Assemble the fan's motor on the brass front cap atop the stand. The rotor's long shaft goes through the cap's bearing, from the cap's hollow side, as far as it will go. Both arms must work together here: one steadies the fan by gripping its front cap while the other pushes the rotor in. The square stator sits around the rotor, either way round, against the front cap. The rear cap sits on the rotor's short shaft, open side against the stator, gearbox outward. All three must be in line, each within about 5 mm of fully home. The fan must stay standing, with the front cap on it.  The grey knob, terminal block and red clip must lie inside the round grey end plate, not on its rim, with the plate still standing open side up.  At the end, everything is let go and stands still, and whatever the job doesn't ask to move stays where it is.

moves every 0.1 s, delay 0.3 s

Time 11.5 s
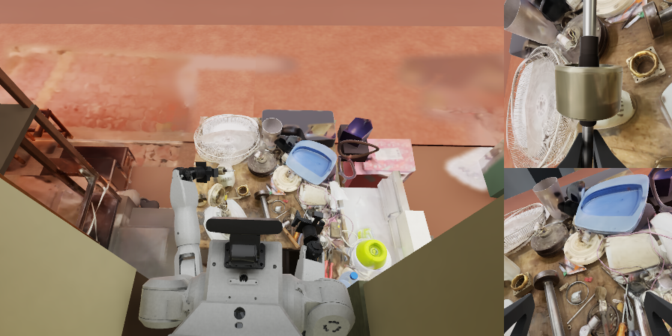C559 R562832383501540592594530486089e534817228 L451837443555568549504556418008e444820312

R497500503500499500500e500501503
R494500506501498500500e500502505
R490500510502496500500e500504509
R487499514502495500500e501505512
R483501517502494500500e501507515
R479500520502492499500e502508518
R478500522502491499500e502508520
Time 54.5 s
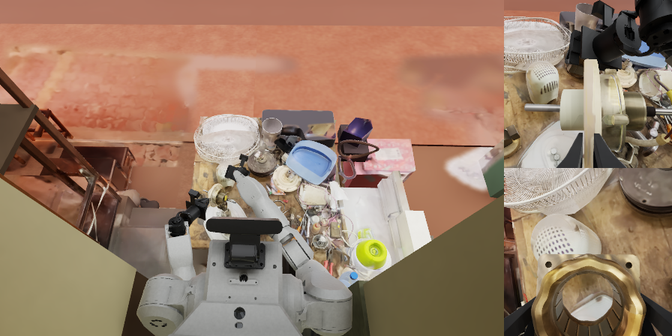C559 R476852446483584552593531481072e542812326 L450819395547543577588480457008e451825252

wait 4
R500500500501500501490e501501498
R499499500502500503490e501503496
R497499500503500505490e501505492
R497499499505500507490e501507487
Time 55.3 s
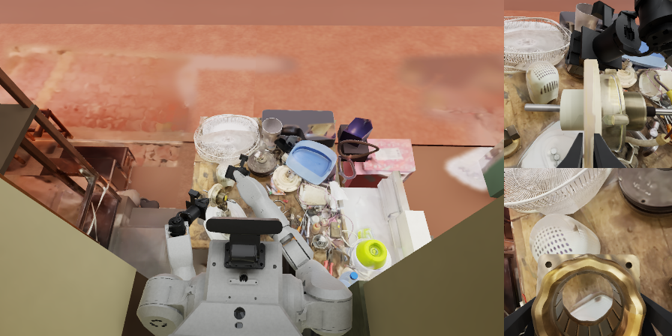C559 R477852447483584552593531481072e542812325 L450819395547543577588480457008e451825252

R495497498507499509490e501510483
R494495497508499511490e502511480
R494494496510499512490e502512477
R496491495512499513490e502513473
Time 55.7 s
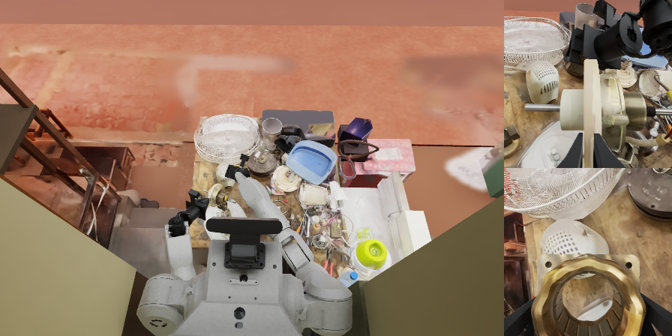C559 R475851448475578558590540485072e542814322 L450819395547543577588480457008e451825252

R500488493512499513490e502514471
R502486492513498513490e502513469
R504483490515497513490e502513467
R507480487517497513490e503513464
